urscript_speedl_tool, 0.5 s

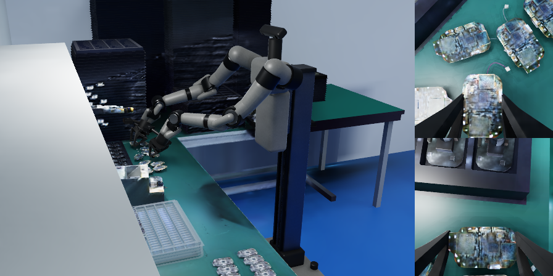R -385 802 2122, -51 83 -21, -39 -1 92, 65. L -261 793 1950, -49 82 29, 52 1 86, 36. Camera 829, 0 34 94, 100 0 0

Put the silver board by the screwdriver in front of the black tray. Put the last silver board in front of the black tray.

speedl(in_tool([-0.010, 0.001, 0.014, 0.00, 0.00, 0.00]), a=5) # right
rq_move(108) # right
speedl(in_tool([-0.011, 0.001, 0.019, 0.00, 0.00, 0.00]), a=5) # left
rq_move(188) # left
